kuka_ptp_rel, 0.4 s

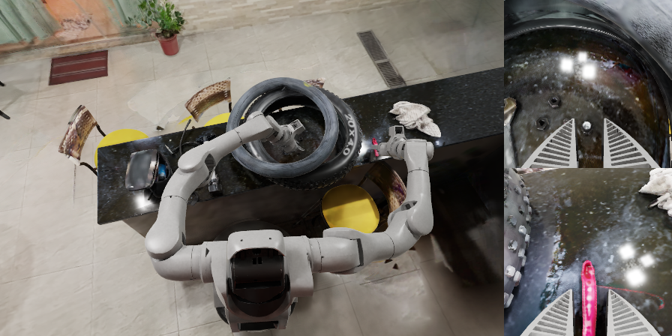R joints -53 -68 -6 -70 48 -59 21, 570 -633 25, 55 -4 -83, -8 -100 0, 40. L joints -2 1 77 -66 -63 60 -7, 568 -242 63, 23 -51 -83, -91 -42 1, 33. Camera -130 14 1231, 46 -2 -89, -6 -100 -1

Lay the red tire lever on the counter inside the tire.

R: PTP_REL {A1 0.15, A2 0.24, A3 -0.28, A4 0.32, A5 -0.24, A6 0.31, A7 0.06}
R: GRIP(41.7)
L: PTP_REL {A1 -0.16, A2 0.13, A3 -0.24, A4 -0.35, A5 -0.25, A6 0.40, A7 0.20}
L: GRIP(34.2)
